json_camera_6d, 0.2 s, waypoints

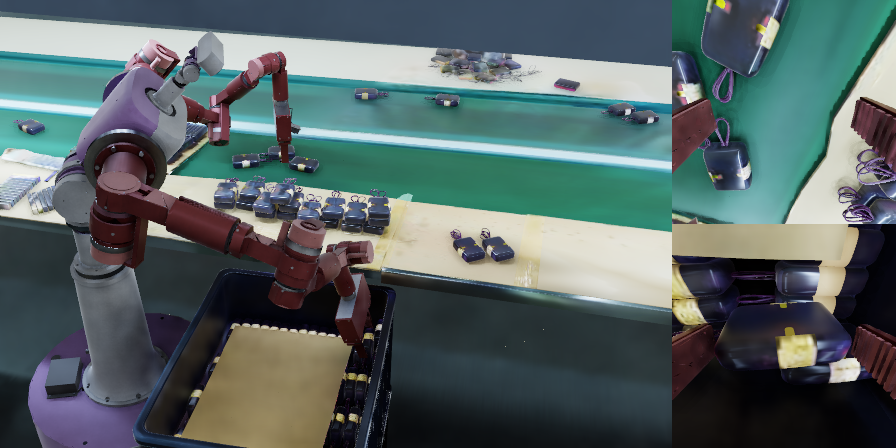R 77 297 1891, 28 76 59, 19 -64 74, 92. L -163 -228 2281, 1 83 56, 13 56 -82, 92. Camera 1173, 0 -83 -56
{"right": {"position": [0.077, 0.297, 1.891], "rotation": [-0.940, 0.096, 0.328, 0.192, -0.645, 0.740], "gripper": 0.092}, "left": {"position": [-0.163, -0.228, 2.281], "rotation": [0.991, -0.080, 0.104, 0.131, 0.556, -0.821], "gripper": 0.092}}

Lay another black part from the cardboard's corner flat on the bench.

{"right": {"position": [0.076, 0.299, 1.893], "rotation": [-0.916, 0.174, 0.362, 0.185, -0.618, 0.764], "gripper": 0.092}, "left": {"position": [-0.163, -0.228, 2.281], "rotation": [0.991, -0.080, 0.104, 0.131, 0.556, -0.821], "gripper": 0.092}}
